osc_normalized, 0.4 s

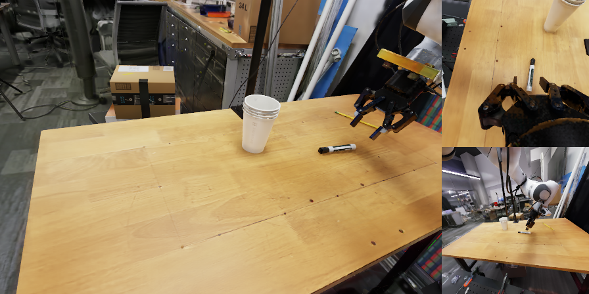R 522 -177 80, -4 53 -85, 99 16 6, 55. Camera 99 393 383, 76 -32 -56, -32 -94 10

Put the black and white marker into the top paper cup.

[0.041, -0.051, -0.042, 0.040, 0.039, -0.091, -0.32]
